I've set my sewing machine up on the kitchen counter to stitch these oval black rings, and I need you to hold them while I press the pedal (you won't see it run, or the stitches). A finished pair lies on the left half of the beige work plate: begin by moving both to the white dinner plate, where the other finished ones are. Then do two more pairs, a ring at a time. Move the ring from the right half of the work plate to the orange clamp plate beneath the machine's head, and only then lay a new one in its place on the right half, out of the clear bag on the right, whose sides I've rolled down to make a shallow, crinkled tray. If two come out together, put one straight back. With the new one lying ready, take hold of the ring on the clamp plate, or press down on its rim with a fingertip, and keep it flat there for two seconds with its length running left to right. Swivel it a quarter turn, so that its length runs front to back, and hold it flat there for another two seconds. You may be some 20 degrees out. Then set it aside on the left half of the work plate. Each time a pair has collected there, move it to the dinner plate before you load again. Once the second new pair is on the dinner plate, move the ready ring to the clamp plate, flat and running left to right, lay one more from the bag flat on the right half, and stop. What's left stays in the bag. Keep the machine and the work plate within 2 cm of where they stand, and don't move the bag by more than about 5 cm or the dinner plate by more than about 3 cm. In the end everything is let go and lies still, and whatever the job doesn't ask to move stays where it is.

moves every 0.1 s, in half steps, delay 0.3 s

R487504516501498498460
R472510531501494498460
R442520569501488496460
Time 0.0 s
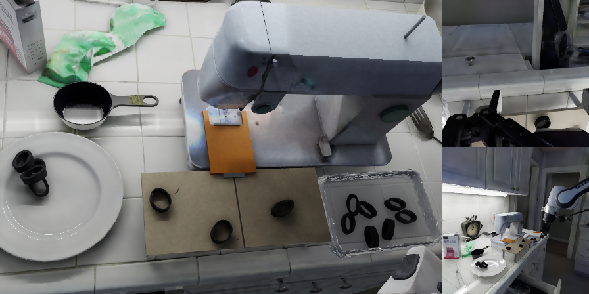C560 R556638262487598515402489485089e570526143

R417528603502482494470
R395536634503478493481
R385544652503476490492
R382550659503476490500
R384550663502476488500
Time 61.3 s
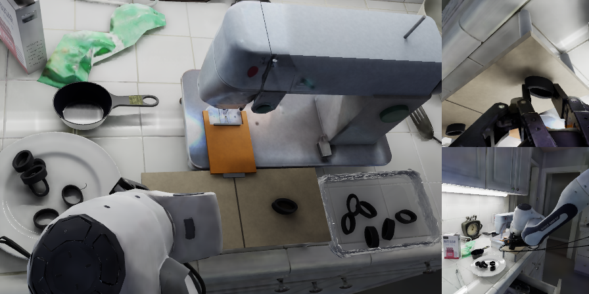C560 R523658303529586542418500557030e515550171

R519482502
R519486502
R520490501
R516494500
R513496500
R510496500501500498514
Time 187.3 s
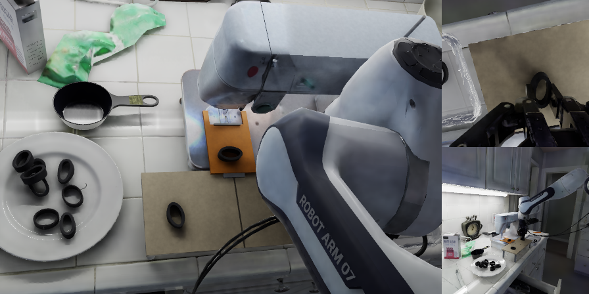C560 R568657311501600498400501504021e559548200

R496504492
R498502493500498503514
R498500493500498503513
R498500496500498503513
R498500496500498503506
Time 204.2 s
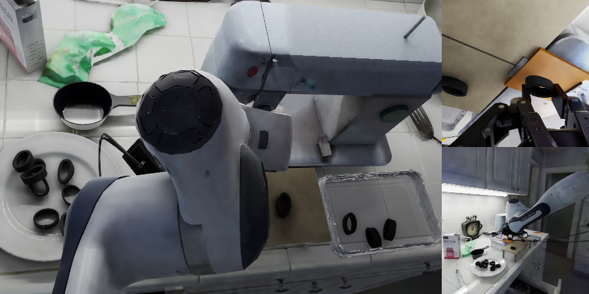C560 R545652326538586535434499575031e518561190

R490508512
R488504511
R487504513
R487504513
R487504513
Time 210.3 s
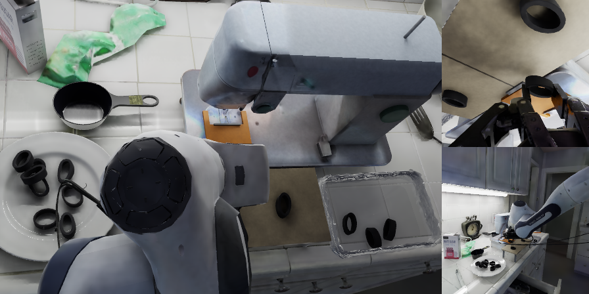C560 R536653316533584543422499562031e516555181

R520492485
R518488491
R518486491
R518486491
R518486491
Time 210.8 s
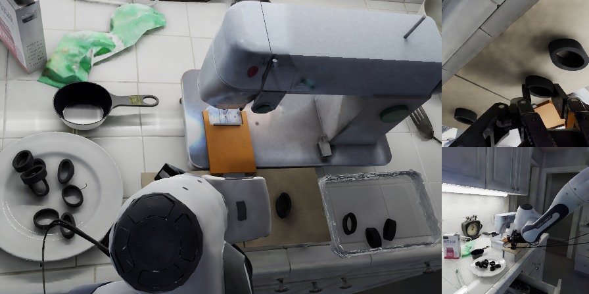C560 R536657309530585544418499558031e518551177

R518490491
R516494493
R514496496
R511498499
R508498499498500499514
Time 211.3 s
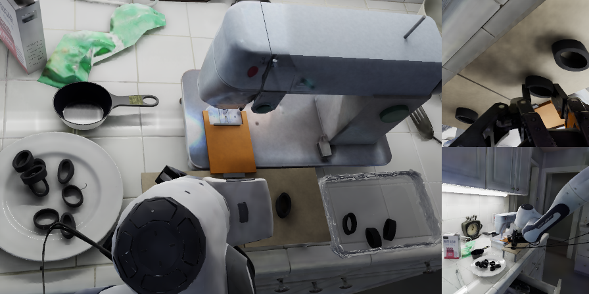C560 R537657309530585544418499557031e518551177

R508498499498500499513
R508498499498500499513
R508498499498500499507
R510496500
R507496501
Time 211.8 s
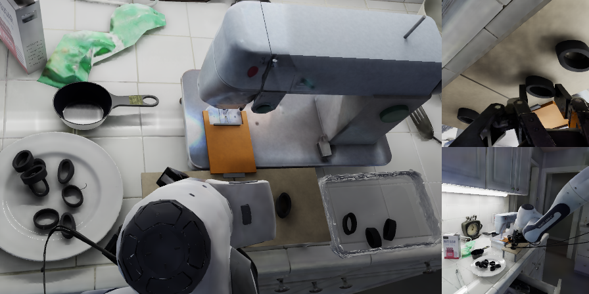C560 R537658308529585544417499556040e519550177

R506496499
hold
hold
hold
hold
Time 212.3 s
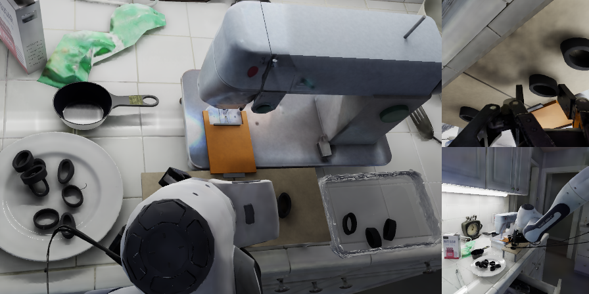C560 R538658309530585544417500556044e520550177

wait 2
R501480498
R500460500
R488454496492484501500
R476454491483466505500
R461466484471442507500
R449476480463428511500
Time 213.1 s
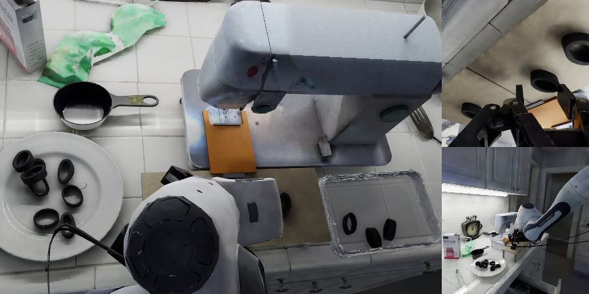C560 R539655308529585543417501555044e522548177

R445482479457418514500
R443482482457414514500
R443490482460422514500
R441502483467432512500
R455520492478458508500
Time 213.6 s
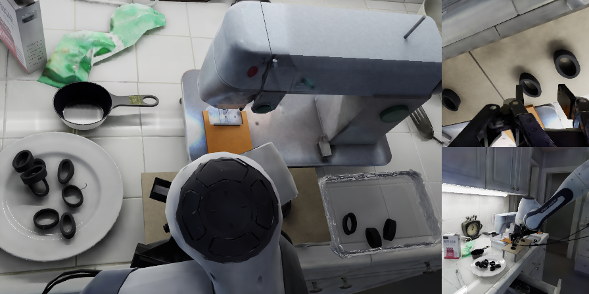C560 R533653305515593534403506524044e534541178

R468536498486478504500
R480538502493492502500
R488536506
R492532509
R494530511
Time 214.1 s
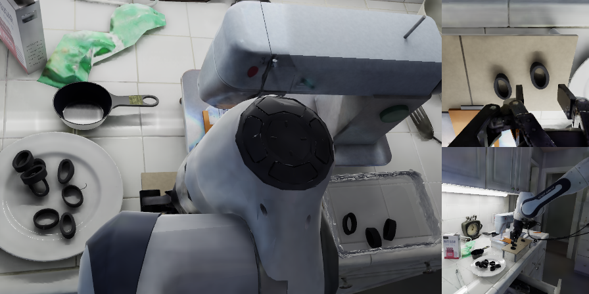C560 R526649301497598519401500484044e544538180

R497530510
R498526512
R498520512
R498510509
R498502506
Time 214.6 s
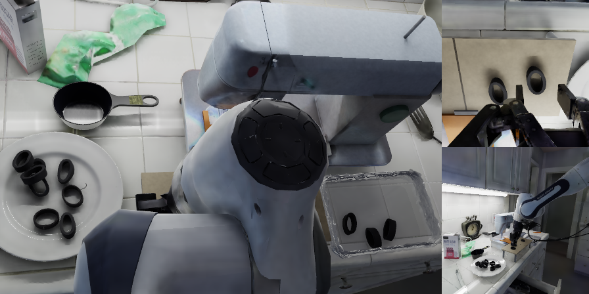C560 R524652300496598517402499482044e543539181

R499496502
R500494500
R500494497
R501496496
R499498494
